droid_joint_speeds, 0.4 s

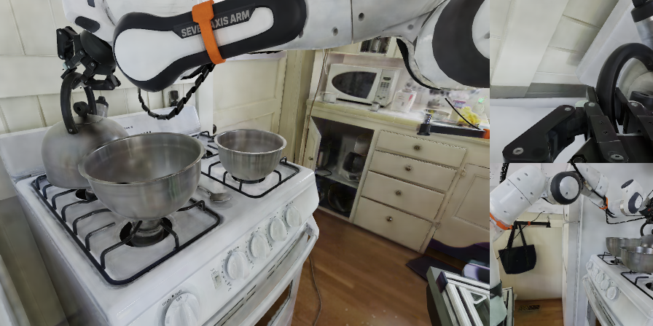R joints -7 46 11 -61 -14 162 -101, 947 2 249, 84 2 -55, -52 -30 -80, 20. Camera 400 379 330, 33 -84 -42, -92 -38 4

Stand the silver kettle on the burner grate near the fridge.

[-0.01, 0.01, 0.01, 0.01, 0.00, 0.00, -0.01, 0.94]
